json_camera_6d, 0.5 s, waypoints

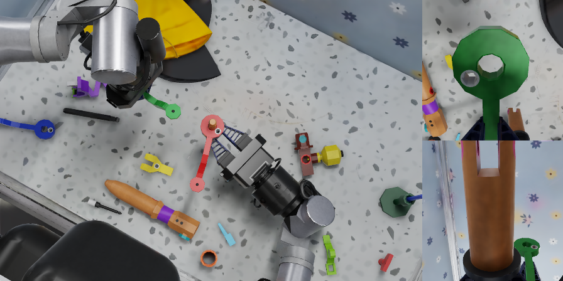R -2 -27 1169, -72 -69 12, -70 70 -13, 22. L -134 -94 1074, -1 17 98, 62 -77 14, 12. Camera 1317, 0 -18 -98
{"right": {"position": [-0.002, -0.027, 1.169], "rotation": [-0.005, 0.183, 0.983, -0.698, 0.704, -0.134], "gripper": 0.022}, "left": {"position": [-0.134, -0.094, 1.074], "rotation": [-0.782, -0.615, 0.102, 0.623, -0.769, 0.141], "gripper": 0.012}}

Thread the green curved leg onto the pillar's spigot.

{"right": {"position": [-0.002, -0.027, 1.169], "rotation": [-0.005, 0.183, 0.983, -0.698, 0.703, -0.134], "gripper": 0.000}, "left": {"position": [-0.074, -0.072, 1.054], "rotation": [-0.929, -0.366, 0.057, 0.371, -0.915, 0.162], "gripper": 0.000}}
